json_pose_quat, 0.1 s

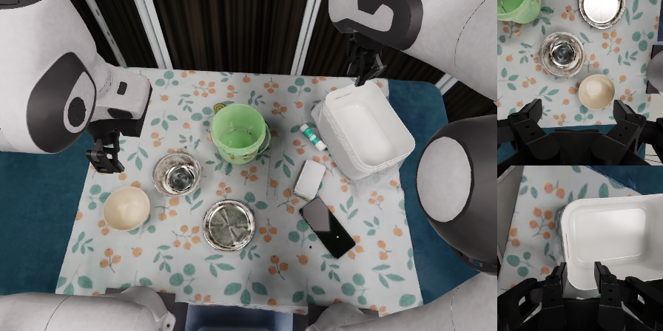R 604 -239 209, -11 -5 -99, -91 -40 12, 34. L 320 254 289, -5 1 -100, -100 1 5, 85. Camera 80 7 838, 37 1 -93, 8 -100 2
{"right": {"position": [0.604, -0.239, 0.209], "rotation": [0.051, 0.835, -0.547, -0.035], "gripper": 0.034}, "left": {"position": [0.320, 0.254, 0.289], "rotation": [0.014, 0.703, -0.710, -0.020], "gripper": 0.085}}

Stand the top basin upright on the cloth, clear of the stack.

{"right": {"position": [0.618, -0.239, 0.205], "rotation": [0.063, 0.845, -0.529, -0.042]}}
